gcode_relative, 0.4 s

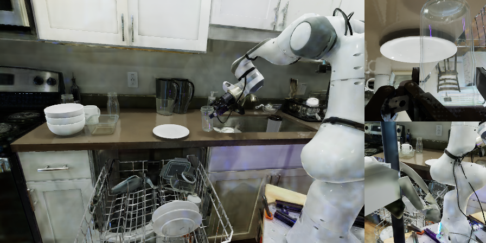R 490 -341 117, 59 54 -60, -67 75 2, 65. Camera 224 551 390, 40 -86 -33, -90 -44 6

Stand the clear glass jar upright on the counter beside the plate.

G91 G1 X0.4 Y-0.6 Z-16.6 A1.5 B-1.4 C-0.3 S24.3
